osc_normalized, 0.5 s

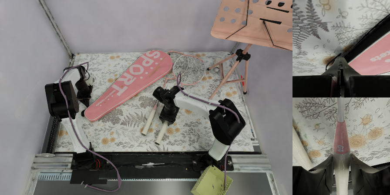R 201 -82 59, 9 -3 -100, -40 -91 -1, 26. L 327 377 24, -6 -1 -100, -1 -100 1, 0. Camera -175 -1 955, 51 3 -86, 1 -100 -3

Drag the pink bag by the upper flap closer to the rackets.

[0.000, 0.000, 0.000, 0.000, 0.000, 0.000, 1.00, -0.229, -0.211, -0.014, -0.007, -0.002, 0.002, 1.00]
